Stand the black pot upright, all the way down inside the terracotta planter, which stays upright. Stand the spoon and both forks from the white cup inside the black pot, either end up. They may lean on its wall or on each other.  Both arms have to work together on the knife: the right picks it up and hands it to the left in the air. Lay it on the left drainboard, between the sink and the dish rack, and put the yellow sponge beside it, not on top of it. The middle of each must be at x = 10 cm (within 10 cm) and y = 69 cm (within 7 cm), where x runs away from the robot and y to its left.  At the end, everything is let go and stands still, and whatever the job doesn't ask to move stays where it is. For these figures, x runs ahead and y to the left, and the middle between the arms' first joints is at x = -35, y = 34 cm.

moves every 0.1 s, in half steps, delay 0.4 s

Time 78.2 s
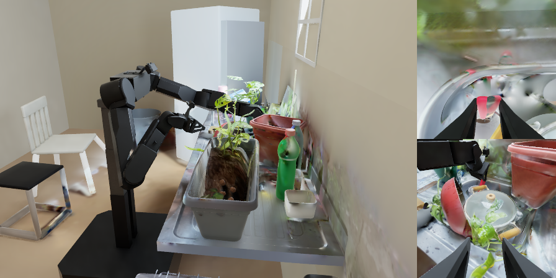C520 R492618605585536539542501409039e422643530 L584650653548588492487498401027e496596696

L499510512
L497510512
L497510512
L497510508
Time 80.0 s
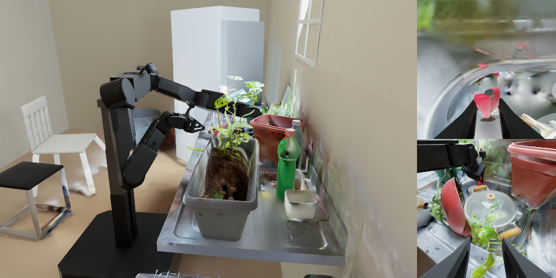C520 R492618605585536539542501409039e422643530 L583652658546588493488498401027e495597700

hold
hold
L492504501
L486512501
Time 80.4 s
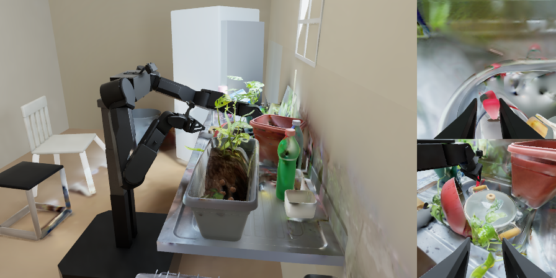C520 R492618605585536539542501409039e422643530 L583652661547588493489499401027e495597702

L488512501500500500474
L494506497500500500474
L500498498500500500486
L500500500502500500488
L500500500502500500488
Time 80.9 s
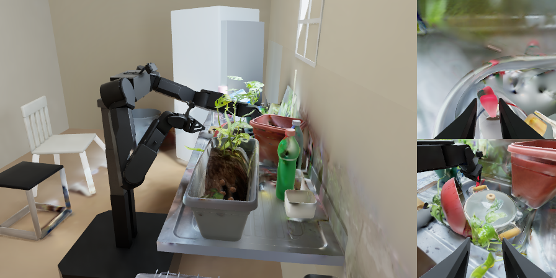C520 R492618605585536539542501409039e422643530 L582653661546588493488498401021e494598703

L500500500500500500488
L506480501
L510462501502500496490
L516444502501500492490
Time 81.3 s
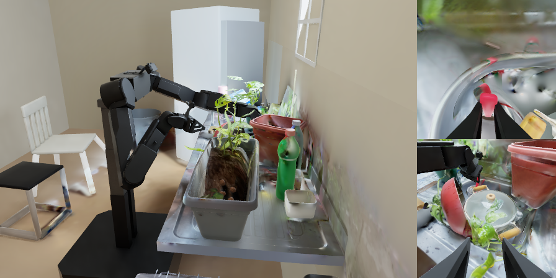C520 R492618605585536539542501409039e422643530 L581653660547588492488498401014e494599704

L522428502501502490490
L525424505501500488490
L523434506501500490490
L514458503501500494490
L500500500500500500490
